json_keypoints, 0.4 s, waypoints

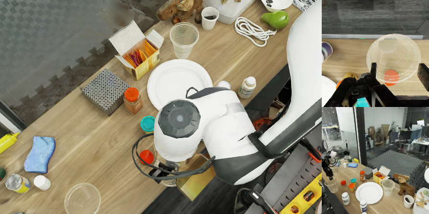R 415 246 147, 0 -1 -100, 0 100 -1, 58. Camera 289 415 989, 29 -29 -91, -71 -71 0
{"arm": {"points": [415.5, 247.1, 266.9, 415.4, 206.9, 147.3, 415.3, 285.3, 146.6]}}

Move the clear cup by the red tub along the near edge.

{"arm": {"points": [415.6, 244.5, 216.6, 415.8, 205.1, 96.7, 415.7, 283.1, 96.5]}}
